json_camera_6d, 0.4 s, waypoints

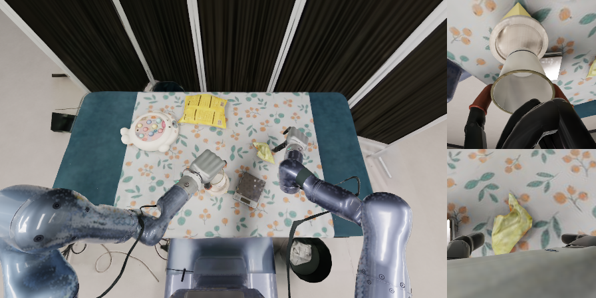R 232 -27 804, -49 6 87, 58 -73 37, 90, tips -14 70 141, -21 149 144, -27 74 91, -40 77 73, -56 76 66. L -30 96 691, 40 52 76, 51 -81 28, 67, tips 26 71 140, 44 133 155, 35 73 86, 44 77 67, 58 79 57. Camera 847, 0 -39 -92
{"right": {"position": [0.232, -0.027, 0.804], "rotation": [-0.657, -0.683, -0.320, 0.577, -0.728, 0.370], "gripper": 0.090, "thumb": [-0.014, 0.070, 0.141], "index": [-0.021, 0.149, 0.144], "middle": [-0.027, 0.074, 0.091], "ring": [-0.040, 0.077, 0.073], "little": [-0.056, 0.076, 0.066]}, "left": {"position": [-0.030, 0.096, 0.691], "rotation": [-0.763, -0.276, 0.585, 0.511, -0.811, 0.285], "gripper": 0.067, "thumb": [0.026, 0.071, 0.140], "index": [0.044, 0.133, 0.155], "middle": [0.035, 0.073, 0.086], "ring": [0.044, 0.077, 0.067], "little": [0.058, 0.079, 0.057]}}

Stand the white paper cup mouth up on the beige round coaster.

{"right": {"position": [0.226, -0.015, 0.823], "rotation": [-0.687, -0.689, -0.231, 0.611, -0.720, 0.329], "gripper": 0.096, "thumb": [-0.014, 0.070, 0.141], "index": [-0.021, 0.148, 0.144], "middle": [-0.027, 0.074, 0.091], "ring": [-0.040, 0.077, 0.073], "little": [-0.056, 0.076, 0.066]}, "left": {"position": [-0.029, 0.101, 0.699], "rotation": [-0.784, -0.358, 0.507, 0.552, -0.777, 0.304], "gripper": 0.065, "thumb": [0.026, 0.071, 0.140], "index": [0.044, 0.133, 0.155], "middle": [0.035, 0.073, 0.086], "ring": [0.044, 0.077, 0.067], "little": [0.058, 0.079, 0.057]}}
